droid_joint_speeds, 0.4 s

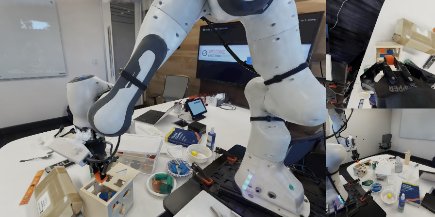R joints 55 26 -6 -122 -3 146 122, 381 423 218, 3 -6 -100, 95 33 1, 29. Camera -93 579 633, 68 -65 -33, -68 -73 4

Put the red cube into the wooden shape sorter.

[0.04, 0.12, -0.07, -0.15, -0.03, 0.58, 0.04, 1.00]
